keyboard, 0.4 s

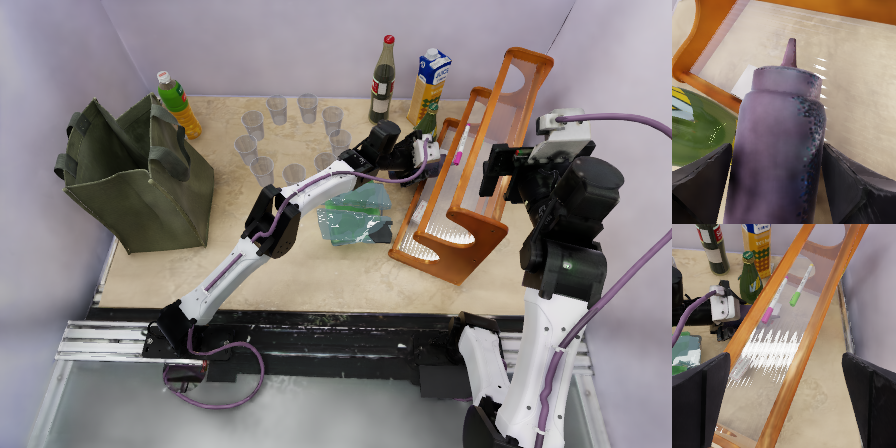R 311 522 391, 5 24 97, 100 -9 -3, 90. L 235 823 614, 90 35 25, 13 33 -93, 71. Camera 890, 0 89 46, 100 0 0

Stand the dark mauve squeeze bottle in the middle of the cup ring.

L> d1 f1 s2 x41
